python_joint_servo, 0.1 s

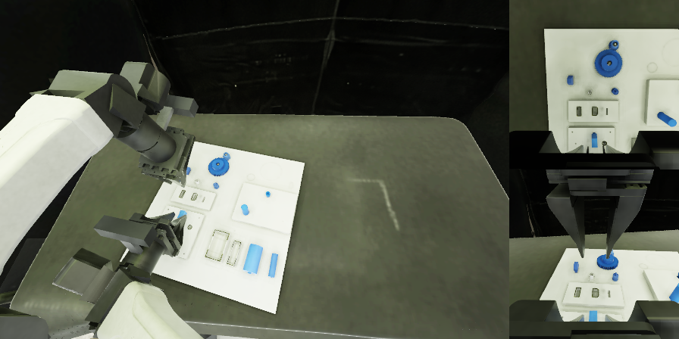R joints 67 141 111 -24 71 53, 350 186 54, 94 -20 -26, -21 -98 0, 29. L joints -11 120 117 -73 1 4, 409 173 131, 22 -6 -97, -26 -97 0, 30. Camera 189 -28 543, 51 5 -86, 1 -100 -5
right.servo_j([1.167, 2.463, 1.929, -0.413, 1.246, 0.920])
right.gripper.move(0.029)
left.servo_j([-0.189, 2.102, 2.036, -1.271, 0.019, 0.076])
left.gripper.move(0.030)

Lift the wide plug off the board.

right.servo_j([1.169, 2.485, 1.916, -0.378, 1.247, 0.928])
right.gripper.move(0.030)
